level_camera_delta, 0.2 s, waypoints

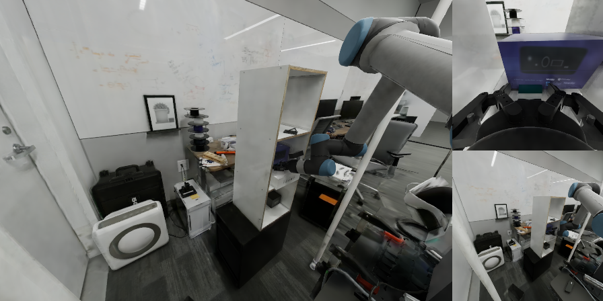R 319 430 770, -51 40 77, 84 1 55, 85. Camera 216, 1 40 92, 100 -2 0

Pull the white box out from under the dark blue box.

R500502502500500500500
